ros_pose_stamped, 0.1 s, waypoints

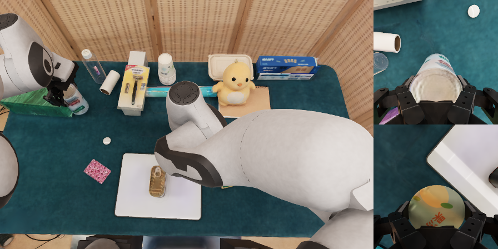R 408 12 86, -1 0 -100, -69 72 0, 79. L 531 431 133, -2 -1 -100, -98 18 2, 63. Camera 157 -3 856, 37 1 -93, 6 -100 1
right_pose: {position: {x: 0.4076, y: 0.0117, z: 0.0858}, orientation: {x: 0.371, y: -0.929, z: 0.000, w: 0.004}}
right_gripper: {position: 0.0787}
left_pose: {position: {x: 0.5307, y: 0.4314, z: 0.1335}, orientation: {x: 0.639, y: -0.769, z: -0.005, w: 0.010}}
left_gripper: {position: 0.0630}

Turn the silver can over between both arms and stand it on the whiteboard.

right_pose: {position: {x: 0.3620, y: -0.0076, z: 0.0999}, orientation: {x: 0.415, y: -0.910, z: -0.003, w: 0.001}}
right_gripper: {position: 0.0386}
left_pose: {position: {x: 0.5360, y: 0.4329, z: 0.1382}, orientation: {x: 0.638, y: -0.770, z: -0.003, w: 0.002}}
left_gripper: {position: 0.0229}
